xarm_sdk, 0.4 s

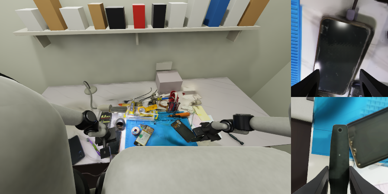R 312 -265 76, -6 25 -97, 97 23 0, 25. L 290 265 72, -1 -4 -100, -27 96 -4, 49. Base. Camera 63 59 683, 69 0 -72, 0 -100 0
right.set_servo_cartesian([311.5, -265.3, 76.1, 179.8, -14.7, 103.2])
right.set_gripper_position(232)
left.set_servo_cartesian([290.3, 265.3, 72.3, -177.7, -1.1, -164.1])
left.set_gripper_position(460)
base.move(0.0, 0.0, 0.0)

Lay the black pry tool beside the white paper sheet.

right.set_servo_cartesian([309.6, -312.2, 75.0, 180.3, -14.8, 100.9])
right.set_gripper_position(135)
left.set_servo_cartesian([297.3, 235.6, 72.8, -177.8, 1.3, -172.1])
left.set_gripper_position(539)
